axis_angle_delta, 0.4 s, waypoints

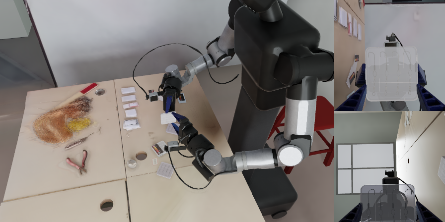R 394 0 159, 42 91 0, 0 0 -100, 66. L 369 19 160, 43 -90 1, 1 1 100, 64. Camera 562 807 1014, -15 -70 -70, -98 21 0

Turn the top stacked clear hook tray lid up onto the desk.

right position: 0.0 0.0 0.0; gripper: 5.2
left position: 0.0 0.0 -0.1; rotation: 0.81 -0.11 -0.58 0.6; gripper: 8.6
